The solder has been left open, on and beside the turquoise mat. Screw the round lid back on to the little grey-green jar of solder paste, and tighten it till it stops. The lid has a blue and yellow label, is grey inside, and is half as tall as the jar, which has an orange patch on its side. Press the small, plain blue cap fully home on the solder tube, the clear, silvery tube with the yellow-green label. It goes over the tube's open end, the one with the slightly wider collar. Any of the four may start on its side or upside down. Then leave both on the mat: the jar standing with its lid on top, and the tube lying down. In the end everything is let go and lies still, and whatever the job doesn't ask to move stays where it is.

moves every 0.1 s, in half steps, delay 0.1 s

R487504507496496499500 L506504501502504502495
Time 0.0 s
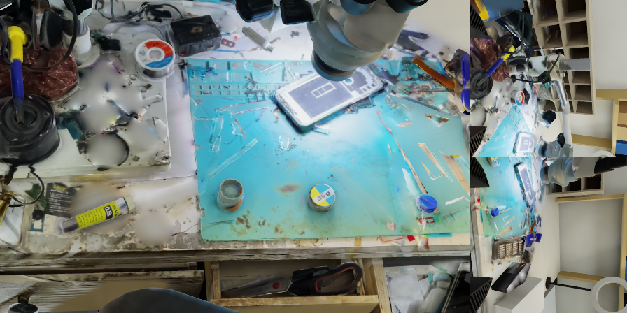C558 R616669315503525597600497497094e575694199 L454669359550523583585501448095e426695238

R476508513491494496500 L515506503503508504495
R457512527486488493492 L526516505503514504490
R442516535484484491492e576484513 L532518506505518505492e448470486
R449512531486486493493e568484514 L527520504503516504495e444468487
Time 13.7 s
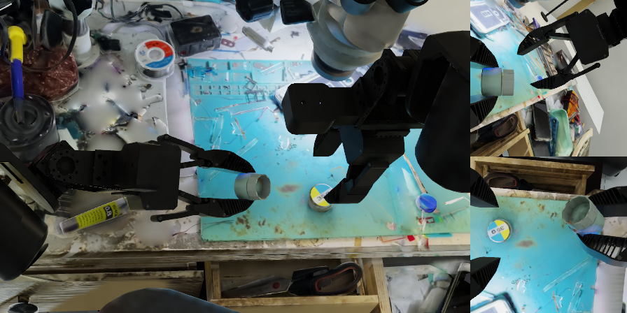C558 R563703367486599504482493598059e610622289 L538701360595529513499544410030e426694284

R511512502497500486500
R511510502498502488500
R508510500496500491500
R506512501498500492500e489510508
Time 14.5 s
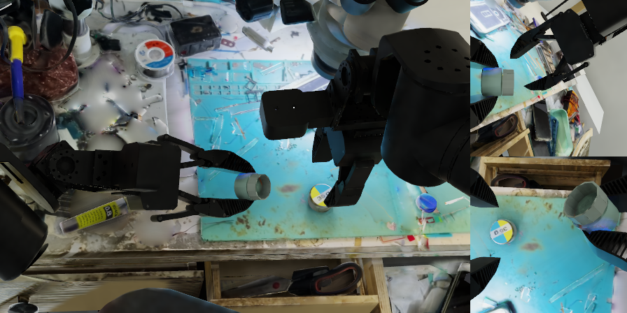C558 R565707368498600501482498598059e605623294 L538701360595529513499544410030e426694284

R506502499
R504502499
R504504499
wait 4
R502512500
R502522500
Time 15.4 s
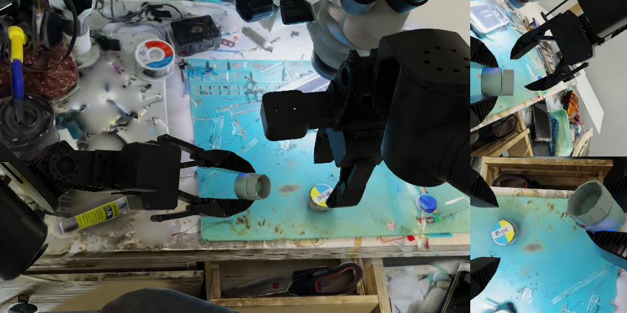C558 R565708368499600501482499598059e604624294 L538701360595529513499544410031e426694284

R504538501498502498500
R504546501
R502542502
R502534500
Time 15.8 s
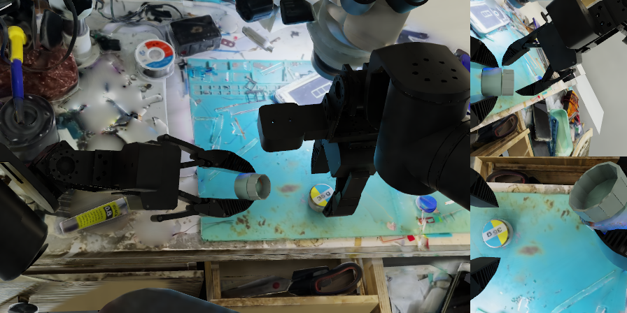C558 R566715367500600499483500599059e603627295 L538701360595529513499544410031e426694284

R500522502
R500516500
R500506502502500500460
R500502502502500500460
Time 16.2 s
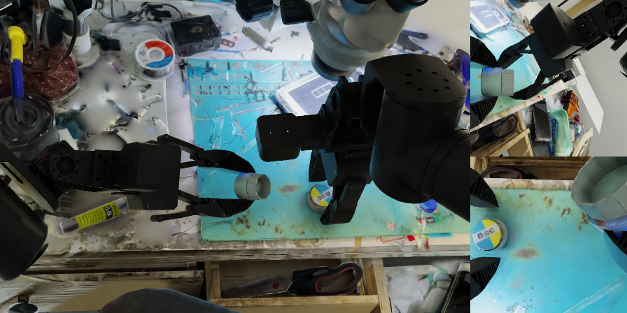C558 R566719367500600499483501599054e602629295 L538701360595529513499544410031e426694284

R498500502500500500460
R500500500500500500465
R500500500500500500465
R500500498500500502465
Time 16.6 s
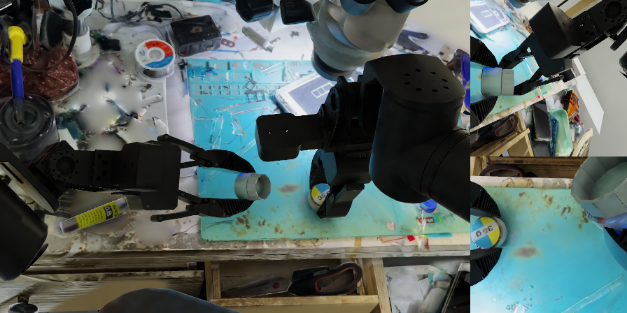C558 R566719368500600500483500599036e602629295 L538701360595529513499544410031e426694284

R500490498
R498480498
R491462498506494507490
R487450495513488512490
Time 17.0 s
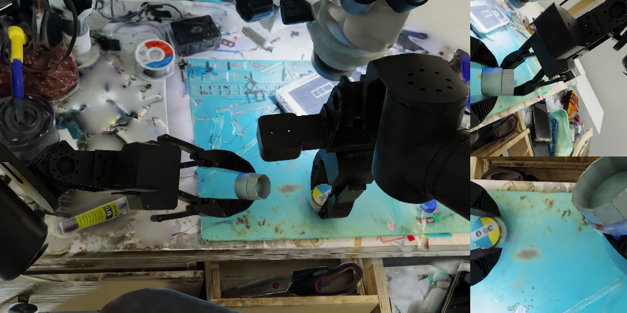C558 R566717367499600500482500598036e604628294 L538701360595529513499544410031e426694284

R482450492518484517490
R472456485521478520490
R476460483523476522490e558508447
R476460483523476522490e554512446
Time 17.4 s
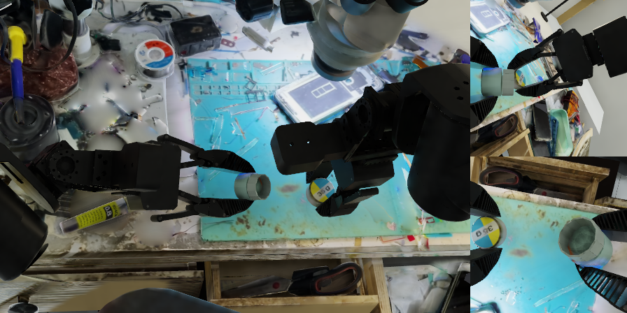C558 R562709364486598512470485594036e614626286 L538701360595529513499544410031e426694284

R474462481521478522490
R472462481523478522490
R474462483523478522490
R476462481521476522490
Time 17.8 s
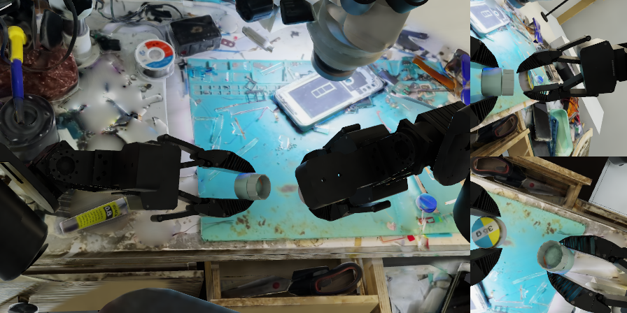C558 R557701360468592524459464584036e624627276 L538701360595529513499544410031e426694284

R478462482523476522490
R480462482523478522490
R476466483521478522490
R475468487523478522490
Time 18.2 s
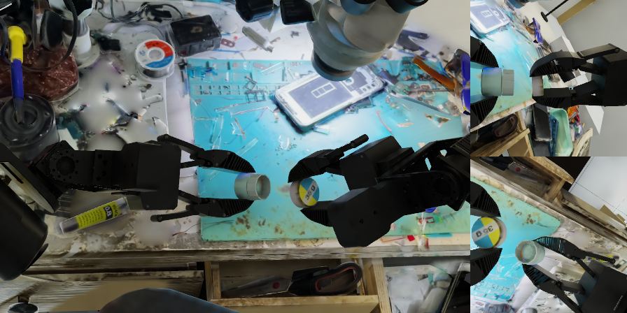C558 R552694356449580530453445569036e629629268 L538701360595529513499544410031e426694284

R480480494518484517490
R488492500510490510490
R486494503508492509490
R486494503510492508490
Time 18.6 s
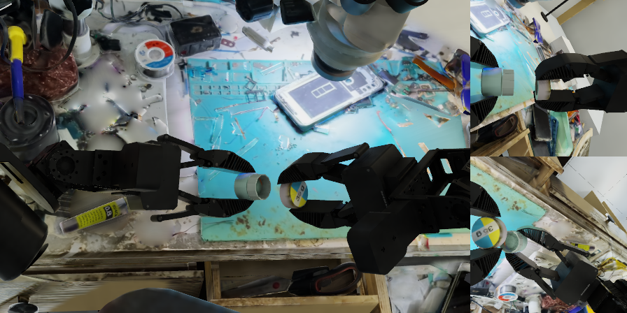C558 R548691354437571532453433557037e630631265 L538701360595529513499544410031e426694284

R493494504507494505490
R493496504505494505490
R487494505508494507490e496518503
R491498504505496505490e498516500
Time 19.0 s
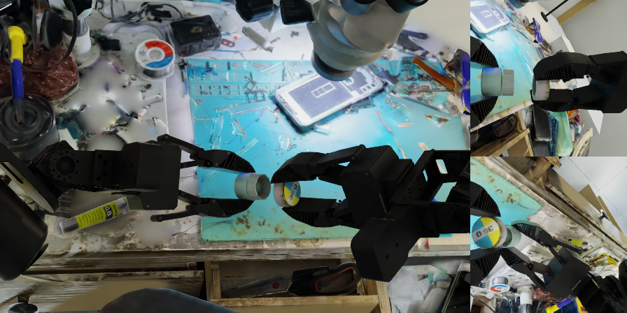C558 R545691354432567532453428551037e629632266 L538701360595529513499544410031e426694284

R496496503
R501496506
R501496504
R498496502
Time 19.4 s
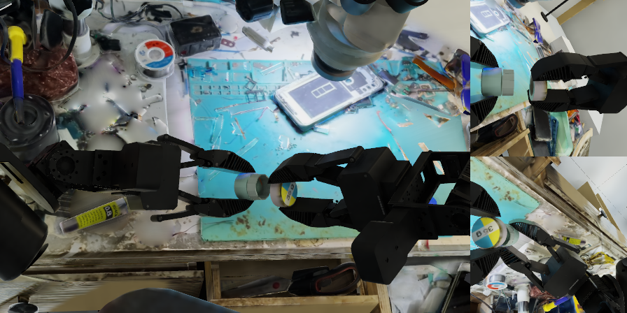C558 R545691354431565531453427549037e629634266 L538701360595529513499544410031e426694284

R498496502
hold
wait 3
R489506506
R480514512
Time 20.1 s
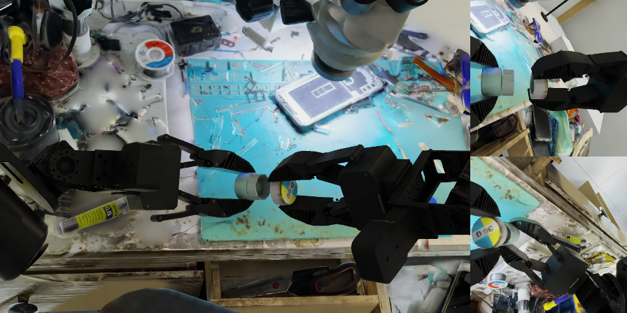C558 R544691355431565532453426549037e629634267 L538701360595529513499544410031e426694284

R478518513
R486518509
R487518507
R489516506
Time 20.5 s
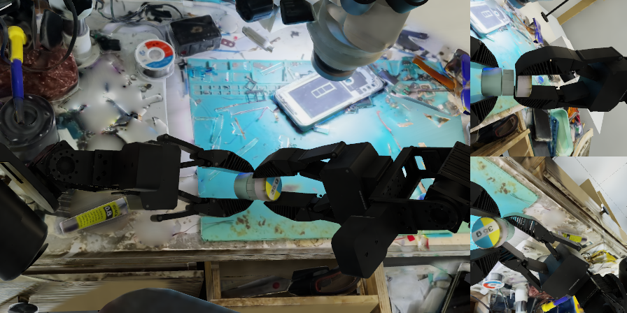C558 R540693357431565532453426549036e627636270 L538701360595529513499544410031e426694284

R488510502
R492506502
R490508502
R488510502
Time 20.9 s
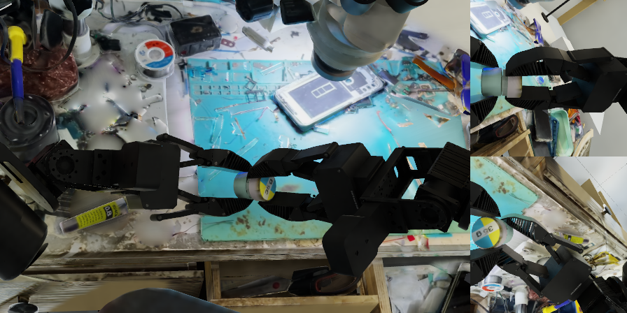C558 R539695358431565532453426549036e626637271 L537701360595530513499544410031e426694285

R486510503 L501496496
R490508500470526514490 L503494493
R491506498442552526490 L507494492
R494504493435560530490 L508494488
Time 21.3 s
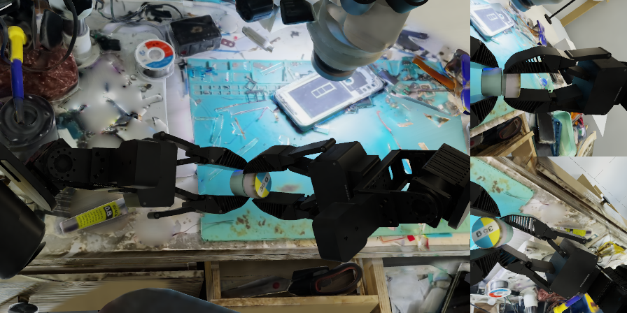C558 R538697360431565532467432566037e625638271 L536701361594530514500544410031e426694285

R497500495437560530490e507520482 L506494491
R497500495437560530490e502520489 L505496493
R495498497435560530490 L505496493
R496498499437560530490 L503496493
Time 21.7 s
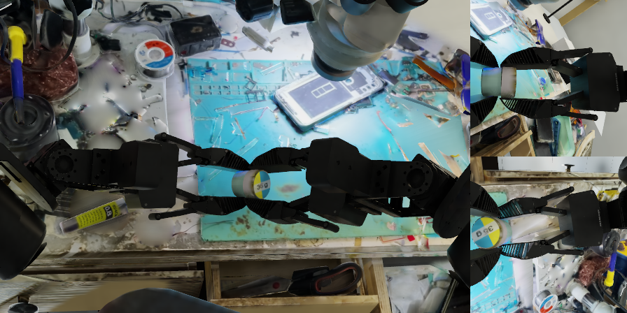C558 R538697359431565532518472594037e626641269 L537701361594530514499544410031e426694284

R496498501437560530490 L503496495
R496498501437560530490 L503496495
R496498503437560530490e479534517 L503496495
R499498504437560530490e477544515 L503496495
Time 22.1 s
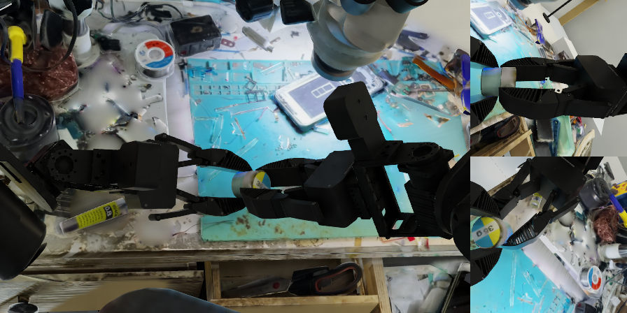C558 R538697358432566532559525577037e624643271 L537701361594530514499544410031e426694284

R499498506435562532490 L504496497
R499498506463536520490 L504496497
R503502505491510506490
R503502505
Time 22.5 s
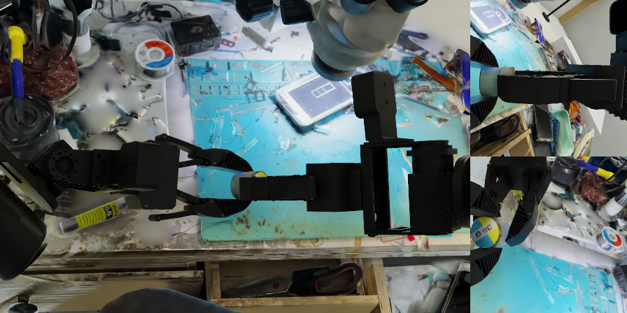C558 R537697358431565531572556541036e621649273 L537701360595530513499543410032e426694284

R503500505
R503500505
R503502505
R503502505
R503500505
R503500505
R503502505
R503502505
R503502505
R503502505
R503500505 L502498500500500500516
R503502505 L502498498500500500516
R503502505 L500498498500500500514
L496500503500498500506
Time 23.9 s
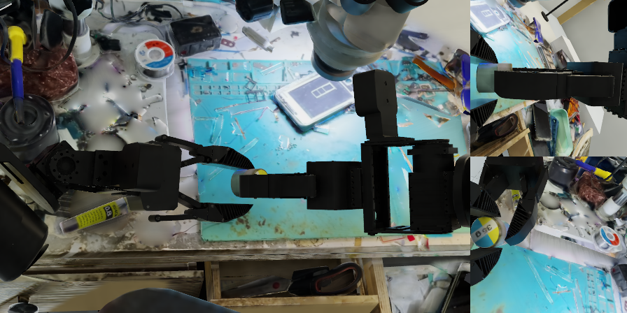C558 R537696359431565532572556541036e621649273 L538701360595530513499543410043e426694284

R502504500 L484496503
R502504500 L474494503
R514500499 L451496500498496502500
R519490494 L433504500493492508500
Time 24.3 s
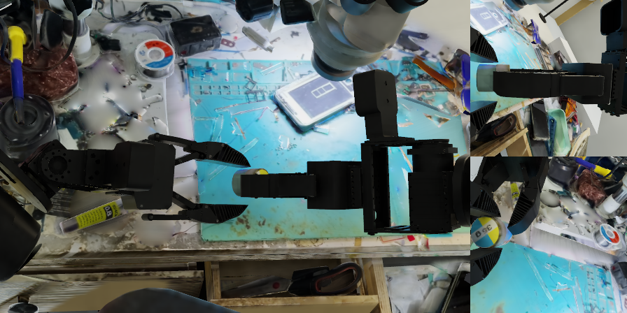C558 R538697359432566532572556540036e621649273 L535698359595528513499544410047e424694283

R536488497494504493490 L430512498486486511500
R547488500491510488490 L436512497484482513500
R551496508486514482490 L438514495482480514500
R551510508481518477490 L438514497482480514500
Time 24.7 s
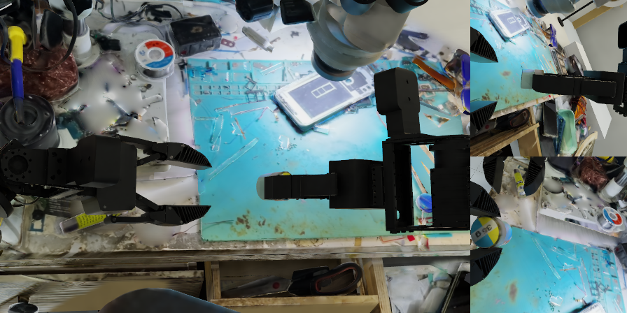C558 R547697358439572531579553533036e622646273 L523699357591536518505536407047e416692277

R545510511479518478490 L440514494481480516500
R547512509479518478490 L438512495481478516500
R549512510481520475490 L440510494483478516500
R549512508479520476490 L438512497483480516500
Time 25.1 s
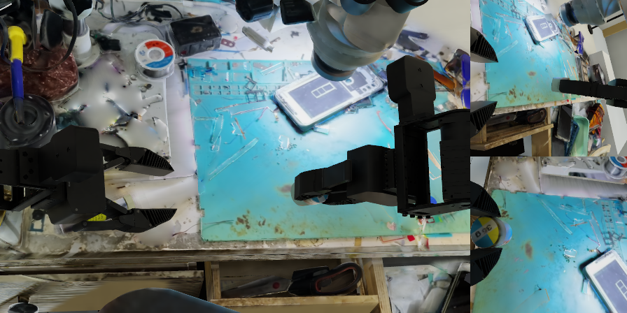C558 R558701360457587526590541512036e620641278 L511700355584548525515524404047e411689273

R547512509479518476490 L438512497482480514500
R547514511481518475490e472488532 L438512495481478514500
R547514511481520475490e470492533 L442514494481478516496
R547514509479520478490 L442512498483480516500
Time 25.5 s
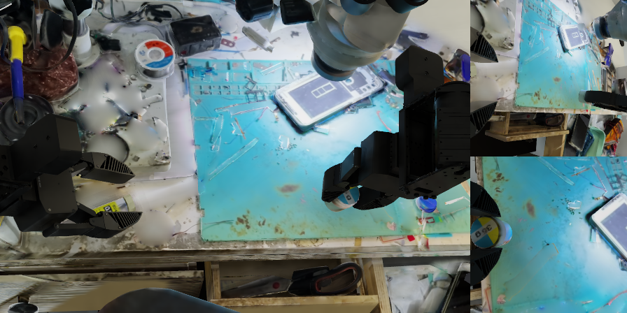C558 R570705361478596516597523493036e615638284 L500702354575559529527513405046e408688272

R543512509481518479490 L453514502484482513500
R537510511484516483490 L464516505486484511500
R526508507487512486490 L475516505490488510500
R518510507492508491490 L479516508491490508500
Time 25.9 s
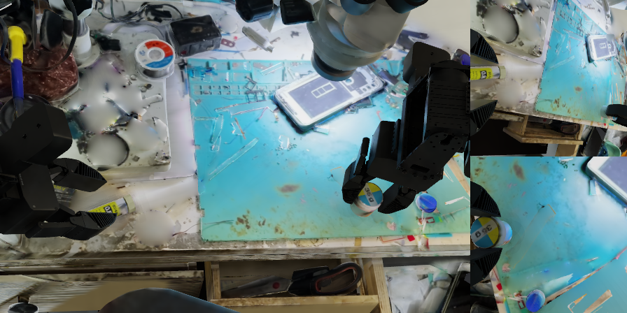C558 R579709362494600505597507479036e609636290 L492705353567568530536505407043e407686275

R509512504495504495490 L483516508493490508500
R505512503497502496490 L483516508493490508500
R500508502497502496490 L487514507495492505500
R500508502 L488512509497494505500
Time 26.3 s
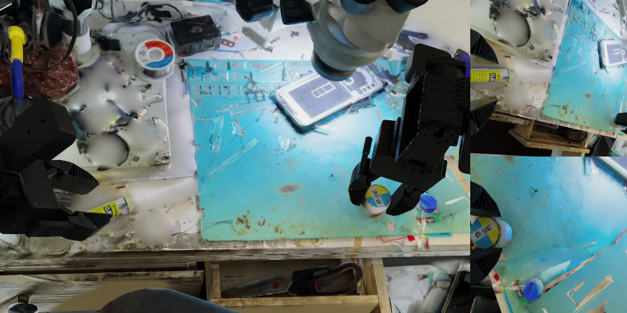C558 R582711363500600501597501475036e605636292 L491707353562572530541502409043e408686278

R496508501 L489514506495494505500
R496510501498500500490 L489516508495492505500
R494510501e493494506 L490516510495492505500
R492506502e498492502 L491514506495494503500
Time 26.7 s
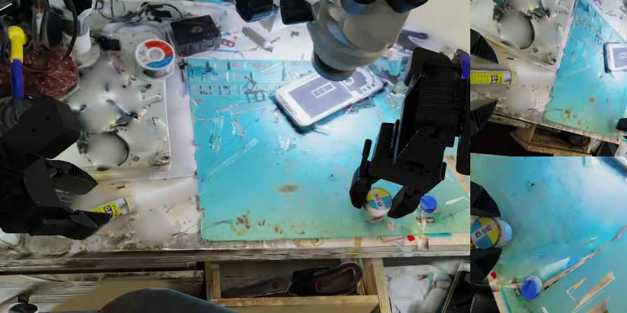C558 R583714363501600500597499474036e604637293 L490708354560574530544501410043e409686280

R496498503 L491508506
R493496504 L491508504
R492494502 L491508504
R492494502 L491508504
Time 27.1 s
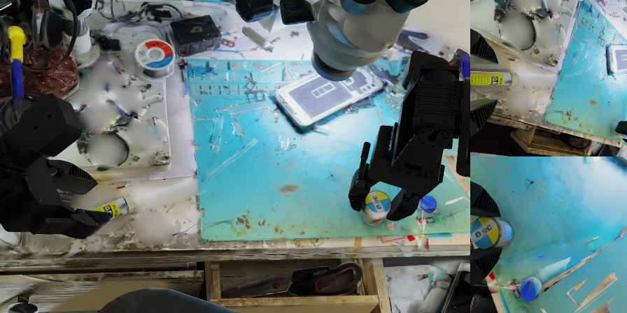C558 R583715363501600499596499474036e603636294 L490709354560575530544500410043e410686281

R492494502 L491508504
R494496501 L492506502
R494498501 L494502501
L496502501
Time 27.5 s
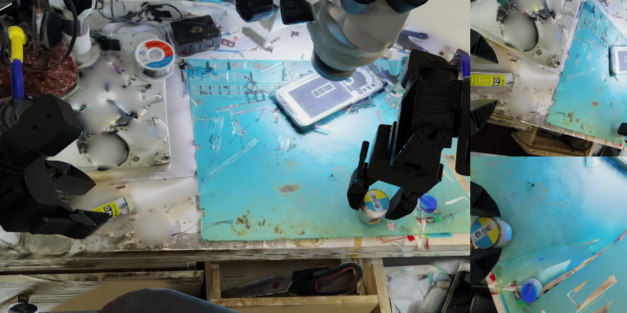C558 R582714363501600499597499474036e603636294 L489710355559575529545500411043e410686281

hold
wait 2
R500500500500500500517
R500500500500500500517
R500498500500500500514
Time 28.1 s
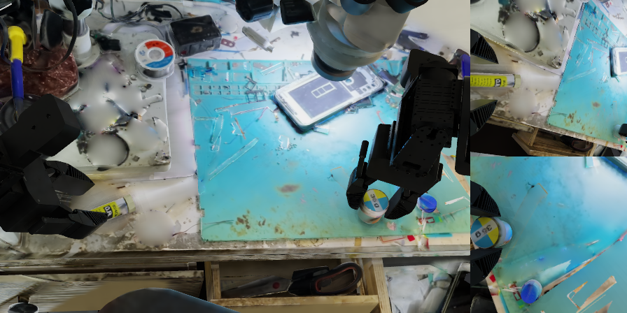C558 R582714363500600500597499474042e603636294 L489710355559575530545500411043e410686281

R500498500500500500506
R500492500
R502484500
R513472501504500499500
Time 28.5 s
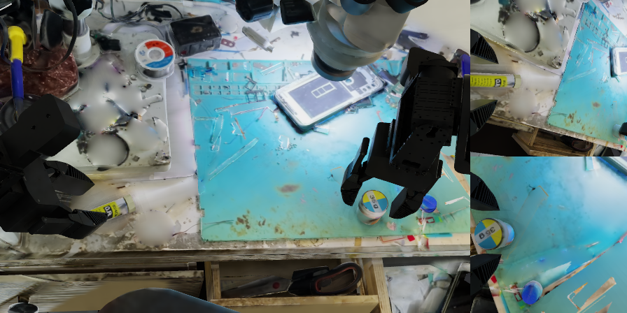C558 R582713363500600500597500474051e604635294 L489710355559575530545500411043e410686281

R523464503506500499500
R546470507511498496500
R557482511515498495500
R546490505512500498500
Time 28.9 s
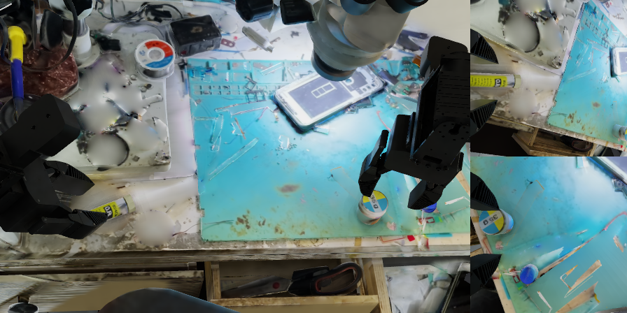C558 R588708364502600506597499475051e608633291 L489710355559575530545500411043e410686281

R533496503510498498500
R534500505510496498500
R535502503508498498500
R527502503506500499500
